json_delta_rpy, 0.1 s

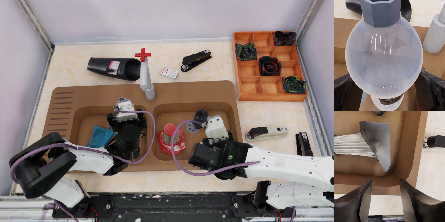R 158 -178 112, 71 -11 -69, 16 -93 32, 42. L 310 152 119, 98 18 -10, 18 -98 1, 69. Camera -167 -31 964, 49 4 -87, 0 -100 -5

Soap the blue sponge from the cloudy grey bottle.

{"left": {"position": {"x": 0.1, "y": 0.6, "z": 0.2}, "grip": 0.64}}
